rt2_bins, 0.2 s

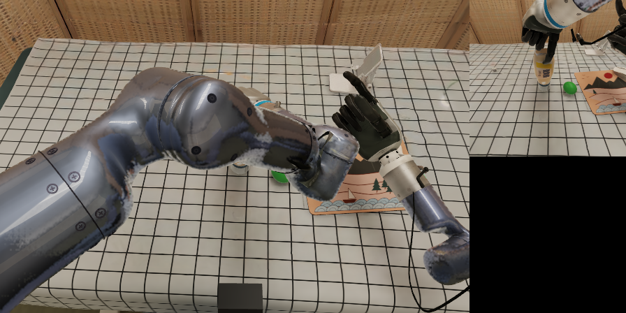R 446 -172 269, 16 40 90, 97 9 -21, 67, tips -18 88 127, -32 143 142, -36 80 97, -44 81 71, -62 81 66. L 452 17 129, 1 1 -100, 95 30 2, 38, tips 0 95 121, 19 126 146, 22 76 85, 36 79 71, 53 80 66. Camera 8 -1 699, 56 4 -83, 5 -100 -1

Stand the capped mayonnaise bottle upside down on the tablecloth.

0 128 128 128 128 128 128 73 128 128 128 128 128 128 128 128 128 128 128 128 128 128 128 127 128 127 128 128 128 63 130 121 136 128 139 129 128 128 128 128 128 128 128 128 128
